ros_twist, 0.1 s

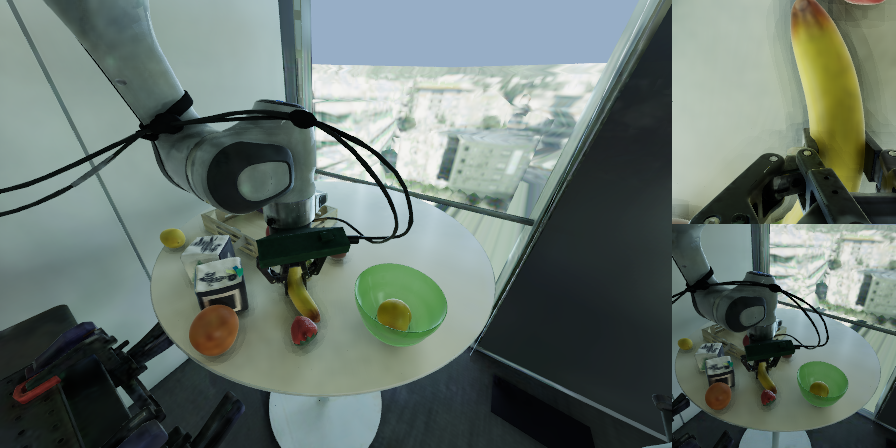R 490 -99 16, 0 0 -100, -80 60 0, 34. Camera 240 -365 377, 72 48 -50, 57 -82 3

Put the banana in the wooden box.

twist: {linear: {x: 0.001, y: 0.029, z: 0.129}, angular: {x: 0.00, y: 0.00, z: -0.06}}
gripper: {position: 0.000}
